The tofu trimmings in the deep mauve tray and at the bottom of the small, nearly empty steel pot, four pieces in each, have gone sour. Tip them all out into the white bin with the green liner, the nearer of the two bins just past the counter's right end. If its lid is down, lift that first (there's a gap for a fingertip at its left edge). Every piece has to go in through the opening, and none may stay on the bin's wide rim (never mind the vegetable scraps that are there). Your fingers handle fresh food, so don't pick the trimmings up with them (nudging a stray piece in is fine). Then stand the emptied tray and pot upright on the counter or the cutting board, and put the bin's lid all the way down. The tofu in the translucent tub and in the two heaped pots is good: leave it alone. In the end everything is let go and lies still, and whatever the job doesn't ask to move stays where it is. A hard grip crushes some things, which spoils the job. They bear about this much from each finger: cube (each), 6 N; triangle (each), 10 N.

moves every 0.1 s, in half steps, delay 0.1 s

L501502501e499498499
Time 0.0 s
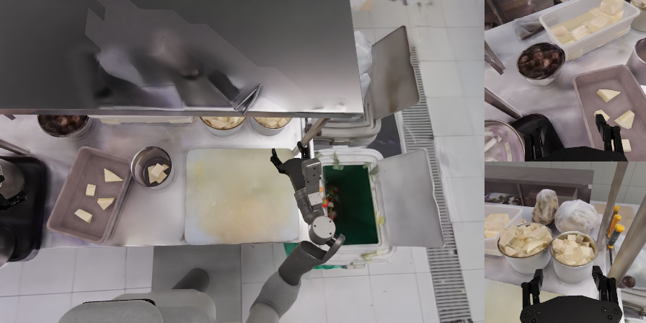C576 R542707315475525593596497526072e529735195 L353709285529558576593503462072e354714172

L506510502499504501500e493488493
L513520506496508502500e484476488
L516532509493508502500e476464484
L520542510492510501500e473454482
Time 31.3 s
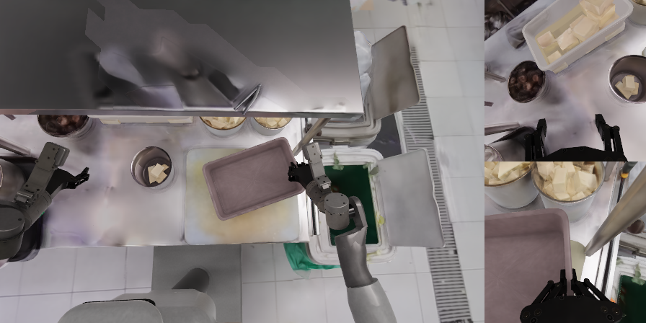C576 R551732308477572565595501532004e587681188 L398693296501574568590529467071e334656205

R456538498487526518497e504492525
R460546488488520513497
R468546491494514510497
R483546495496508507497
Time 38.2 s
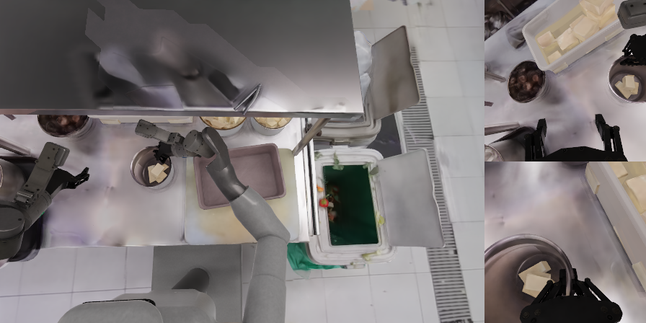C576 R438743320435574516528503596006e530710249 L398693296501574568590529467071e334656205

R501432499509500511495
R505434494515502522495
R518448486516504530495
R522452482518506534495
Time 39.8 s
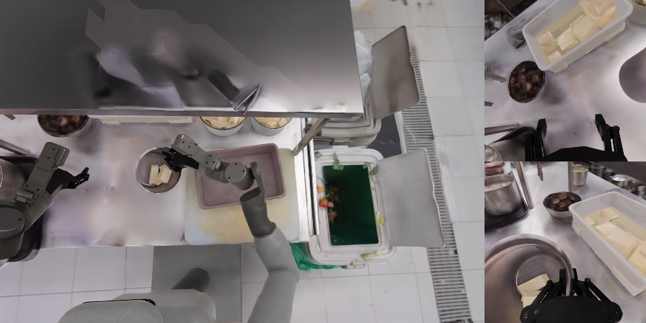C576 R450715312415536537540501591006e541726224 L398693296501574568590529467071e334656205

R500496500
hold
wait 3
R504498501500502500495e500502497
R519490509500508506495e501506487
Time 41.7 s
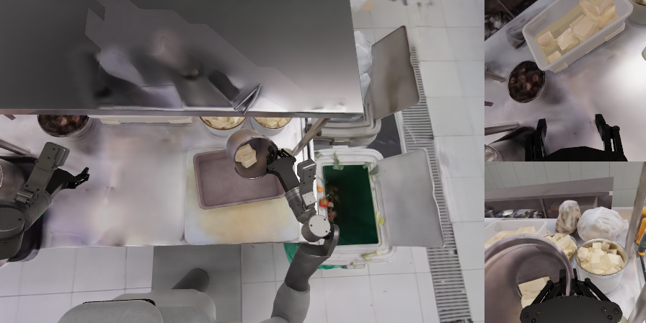C576 R535705313466517593594511532006e541731184 L398693296501574568590529467071e334656205

R650486422499542486495e497480422
R622482426498536485495e497478434
R592482435496526486495e500480446
R565486451498518490495e499484462
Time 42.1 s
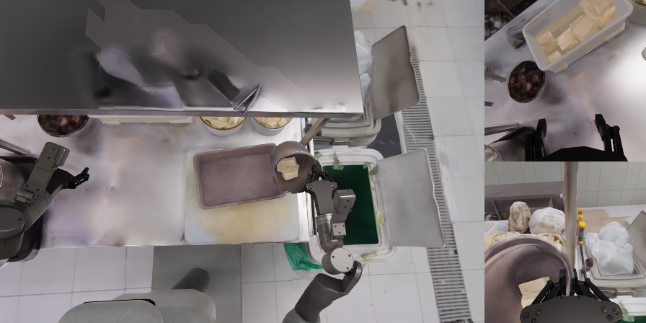C576 R564701298495518598600501505006e540728170 L398693296501574568590529467071e334656205

R538492472498512493495e499490477
R515496489500504497495e499496489
hold
hold
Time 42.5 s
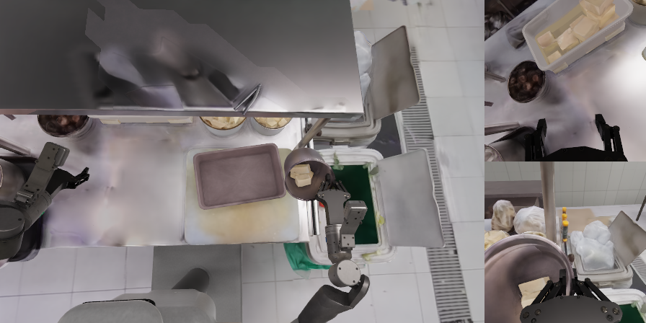C576 R571699293502519598600497498006e540726165 L398693296501574568590529467071e334656205

hold
hold
hold
hold
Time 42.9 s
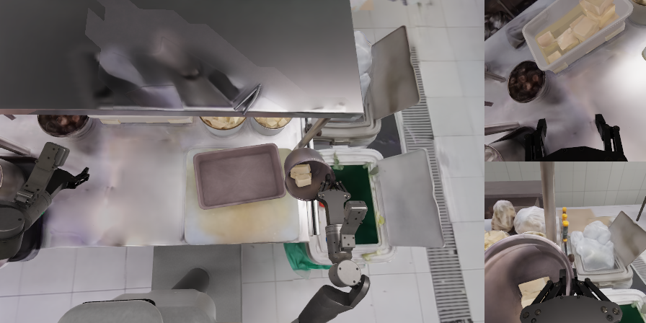C576 R571699293502519598600497498006e540726165 L398693296501574568590529467071e334656205

hold
R506506502499502499495e500500500
R526518507497508495495e503500503
R555536514492516491495e509500508
R582552519491524486495e515500513
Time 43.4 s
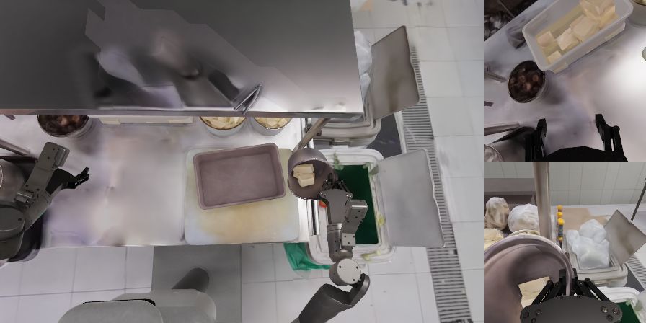C576 R576702294507521598600494494006e541726165 L398693296501574568590529467071e334656205

R601564522488528481495e519500517
R616576520484532475495e524498521
R628580515481534470495e528498525
R634582509478536462495e531496528
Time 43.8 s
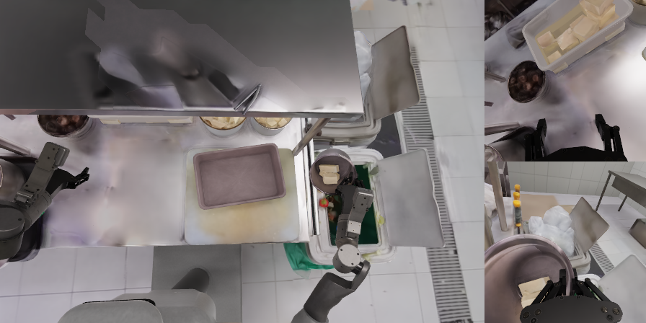C576 R599716297533527591593476474006e546725169 L398693296501574568590529467071e334656205

R635574505477536453495e534494530
R628562501475532446495e536492532
R619546498473528436495e537490533
R605524499474522429495e539486534
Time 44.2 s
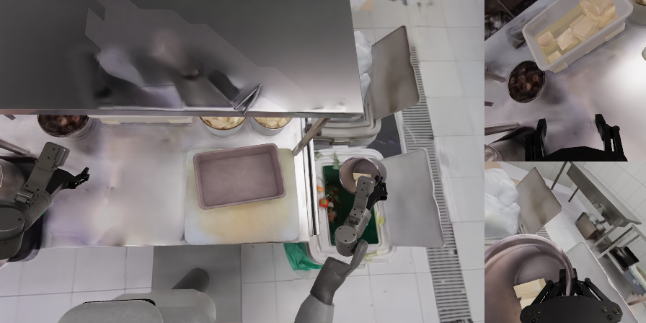C576 R627730297564523573568439459006e552724175 L398693296501574568590529467071e334656205

R581506505474514424495e539484534
R557490514475508419495e539482534
R533482524477498418495e538480536
R506478532477490418495e536478535
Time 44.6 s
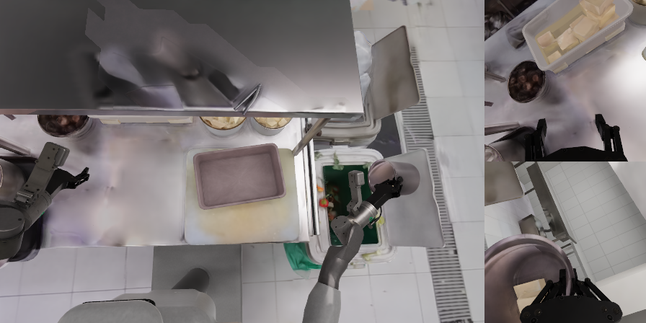C576 R643730298575493566518407469006e560721181 L398693296501574568590529467071e334656205

R485482535477482421495e535478533
R464494538477474423495e533476529
R454508531477470429495e531476528
R448522523476468436495e528476525
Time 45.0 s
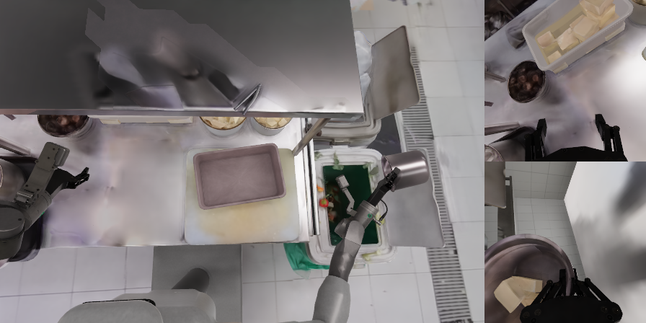C576 R638727305551467579467407483006e567716187 L398693296501574568590529467071e334656205

R448532513475466443495e525476523
R452540503476468452495e522478520
R460542494478470462495e519480517
R468540488481474470495e516482515
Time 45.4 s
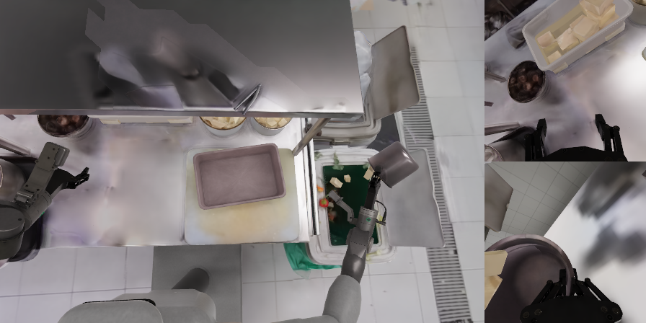C576 R626734308516469594438423485006e572712191 L398693296501574568590529467071e334656205

R479534484483480477495e513484512
R485526487486484482495e509488508
R492514491494490489495e505494507
R500502497e500498506
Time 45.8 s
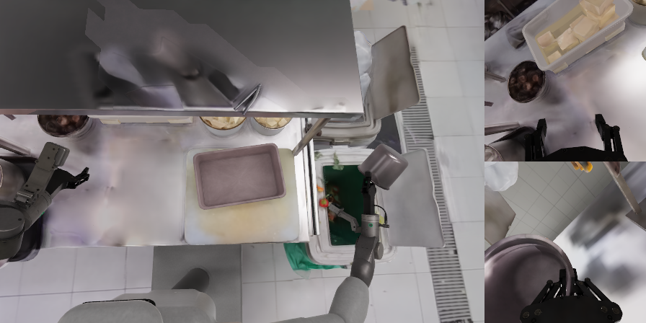C576 R621741305499479598430431484006e574709193 L398693296501574568590529467071e334656205

hold
R500494500
R500496500
R500496500
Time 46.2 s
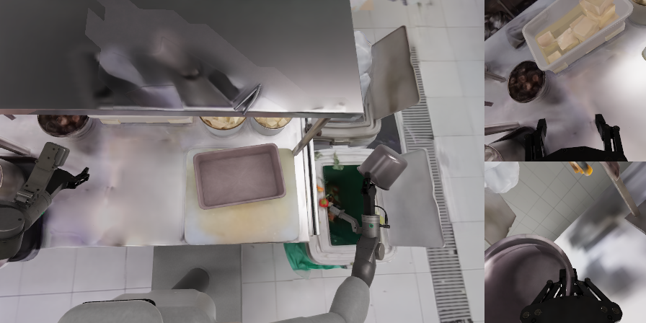C576 R621742305497480598429431484006e574709194 L398693296501574568590529467071e334656205

R500496500
hold
hold
R500492500495500509495
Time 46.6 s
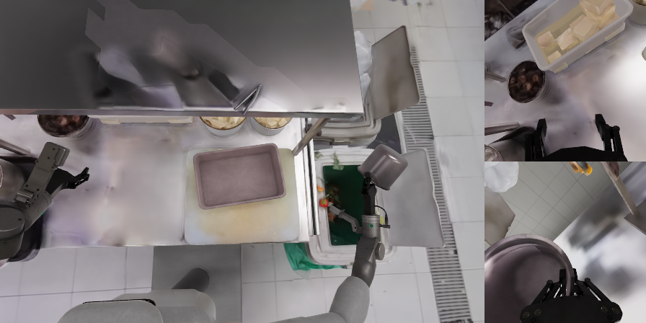C576 R621741305497479598429432484006e575708193 L398693296501574568590529467071e334656205

R501484499490500518495
R497476495484498524495
R495474493480498528495
R483480493483502531495
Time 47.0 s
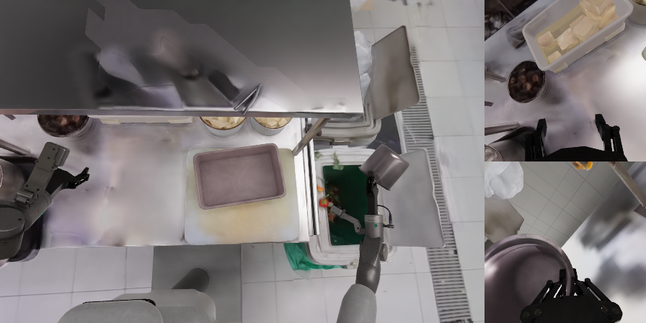C576 R622738305501487599439421490006e578703186 L398693296501574568590529467071e334656205

R473486495486506533495
R461494492487506536495
R461492492488508535495
R460492488486510533495
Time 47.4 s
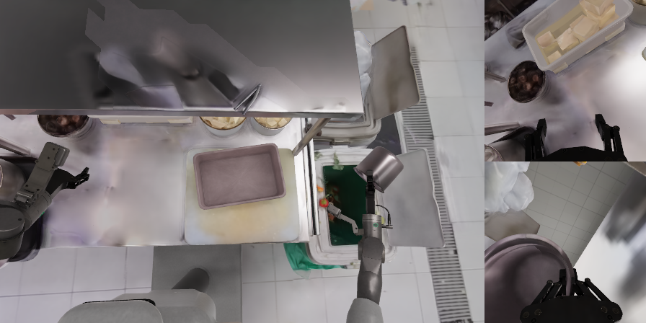C576 R618734304508498600461408502006e579696175 L398693296501574568590529467071e334656205

R458488487486510533495
R458486484485510532495
R458484484485510532495
R459482483485508532495
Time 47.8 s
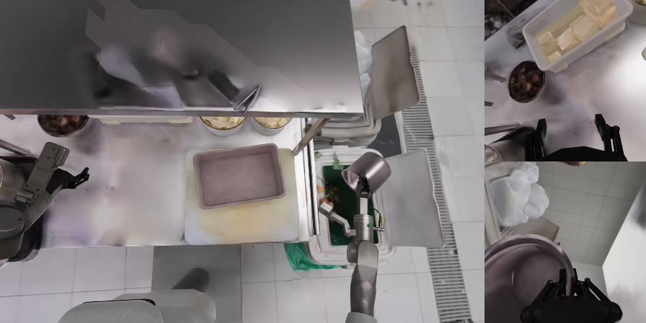C576 R610733302515513598485402515006e577693166 L398693296501574568590529467071e334656205

R458480481485508532495
R459478480483508531495
R459478480485508532495
R460478478486508531495
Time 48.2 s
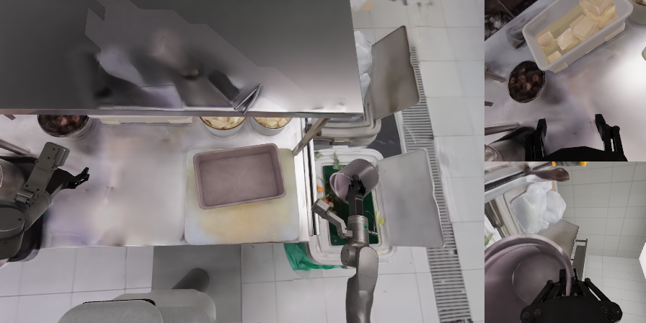C576 R602730298517529594511404527006e574691159 L398693296501574568590529467071e334656205

R460478478485506532495
R460476478485506532495
R462476477486506531495
R459478474485506532495
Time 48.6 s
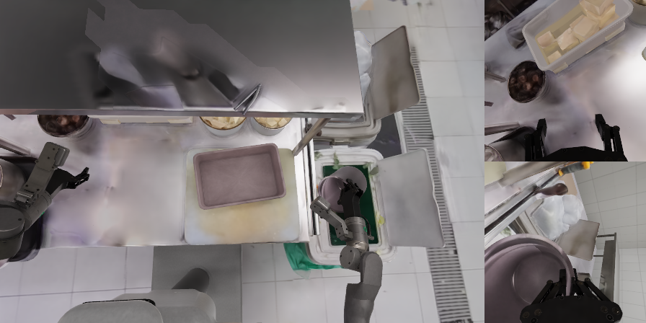C576 R594726293514543589535414537006e572691155 L398693296501574568590529467071e334656205

R460478473483504531495
R460480473483504531495
R461484471485504532495
R458490469485504532495
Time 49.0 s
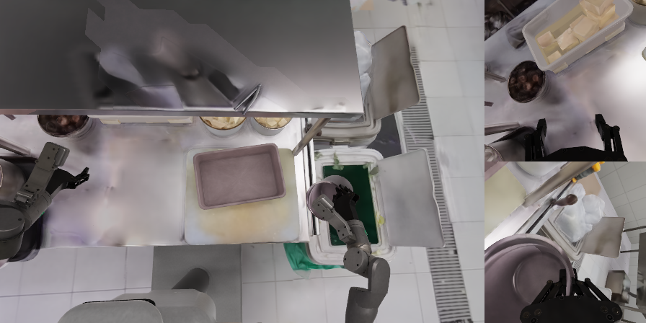C576 R586723287505557582556431545006e571690154 L398693296501574568590529467071e334656205

R461492468483504531495
R460496467482504532495
R458498466483504531495
R455500466483504531495
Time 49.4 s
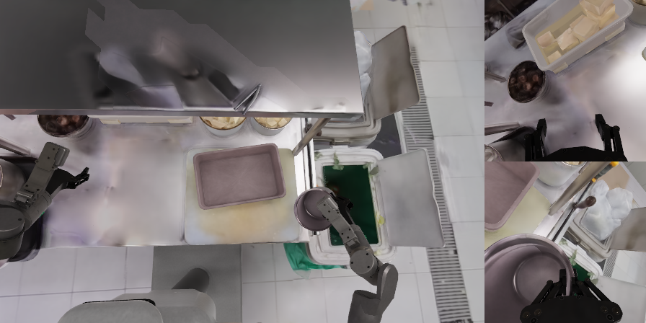C576 R577722280492567574572453550006e571691153 L398693296501574568590529467071e334656205

R454504465482504532495
R450510466482504532495
R447516469481504531495
R446522474481504531495
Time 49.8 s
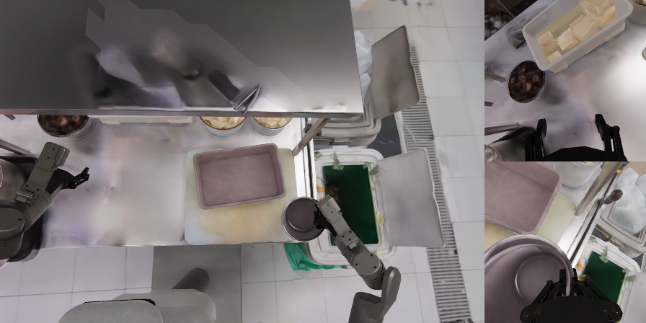C576 R567724273479573565583478552006e570691153 L398693296501574568590529467071e334656205

R442526478482504532495
R452534484487502526495
R465538488491500519495
R484542494495500509495
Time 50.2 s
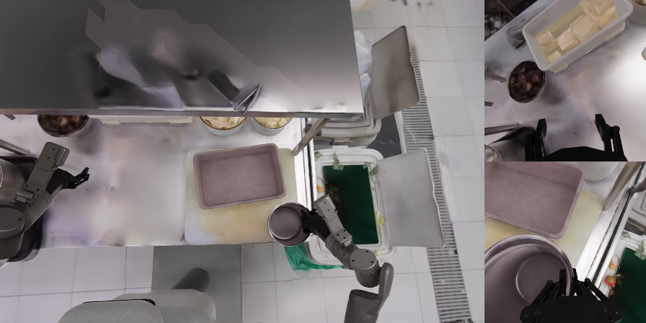C576 R558730269466574558586500551006e570692154 L398693296501574568590529467071e334656205

R493542496
R497528497500500503531
R497512497500500503531
R497502497499500501524e503492497
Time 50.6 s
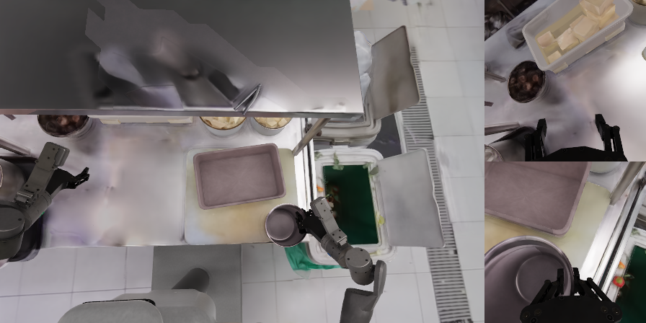C576 R557736269465574557586502551012e569694153 L398693296501574568590529467071e334656205

R497502497499500501506e504492498
R498482496499498501538
R498462496499498501537
R500444500500500500525
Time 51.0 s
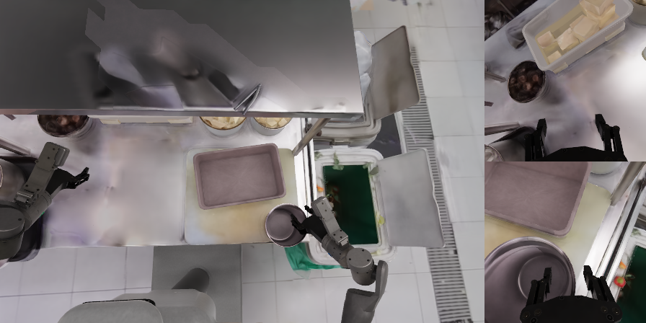C576 R557733269464574557586503551056e570692153 L398693296501574568590529467071e334656205

R497436500501500499507
R497460500
R499488499
hold
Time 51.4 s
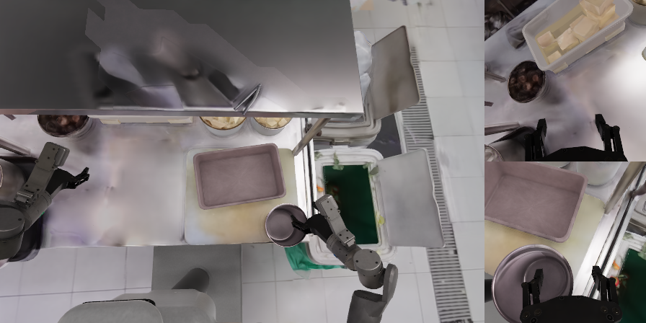C576 R557724269465574557586502551072e571691154 L398693296501574568590529467071e334656205

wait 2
R509502502e503498503
R541504515502506494500e505504510
R587510532506514487500e505512515
R624512541507520483500e509518524
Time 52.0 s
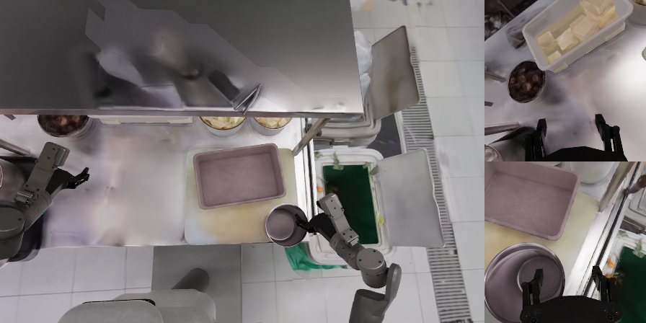C576 R563724271469574559588499548072e572692156 L398693296501574568590529467071e334656205

R658514541509526478500e510520531
R684518537510530474500e509524535
R703524525505532473500e511524542
R710526510501532472500e514522547
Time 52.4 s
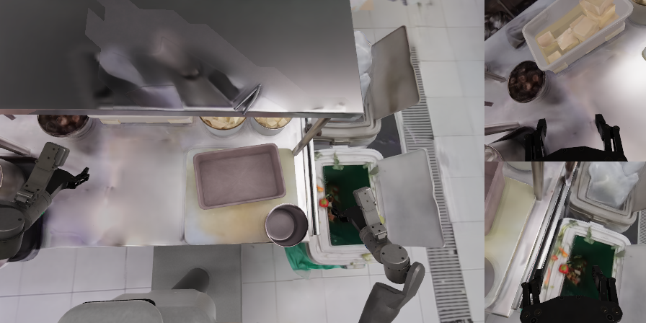C576 R597728278494574567593480530072e573696162 L398693296501574568590529467071e334656205

R711530494498532472500e514520550
R701536475494532473500e512518550
R689542459490530475500e512514550
R666544449487526478500e512510550
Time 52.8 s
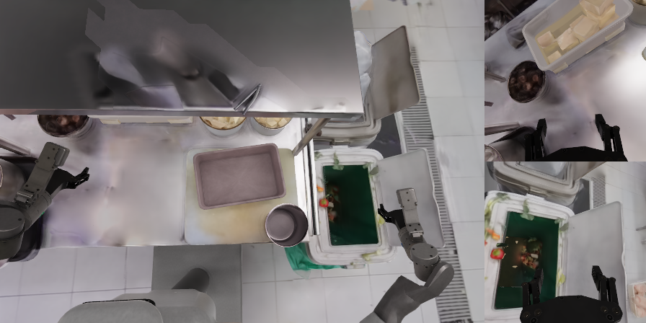C576 R640735275526574562591460510072e576699171 L398693296501574568590529467071e334656205

R642546442483524483500e511506547
R618546439484520485500e510504543
R593540443485516490500e508502536
R569536449485512492500e508500531
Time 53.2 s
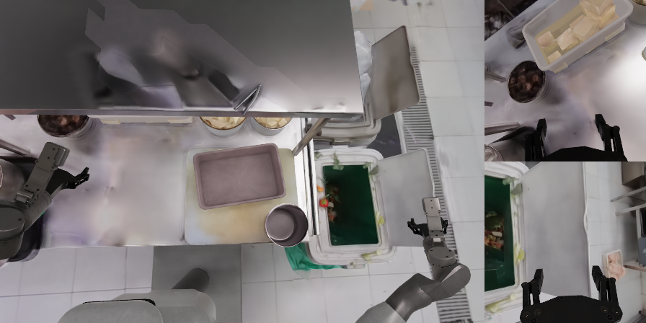C576 R669744262545576547586448502072e578701180 L398693296501574568590529467071e334656205

R549526463488508495500e506498524
R527518479494504498500e504498514
R509506492e500498506
hold
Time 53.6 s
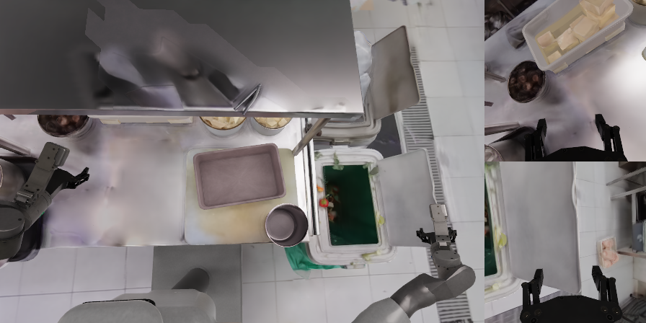C576 R677749255550577539584446501072e579701184 L398693296501574568590529467071e334656205

hold
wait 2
R514522502
R529542504
R531552504
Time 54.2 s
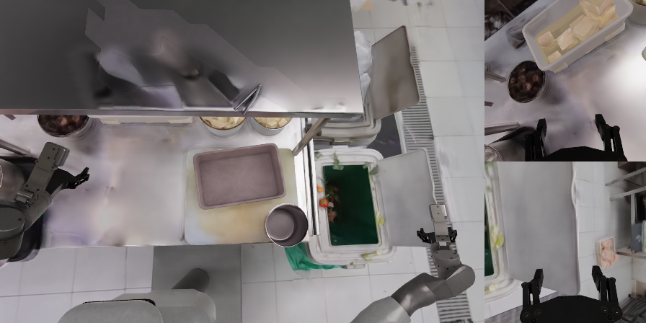C576 R679752255550577539583445502072e579700186 L398693296501574568590529467071e334656205

R529550504
R513544503
R499540501
R467524501499500507500
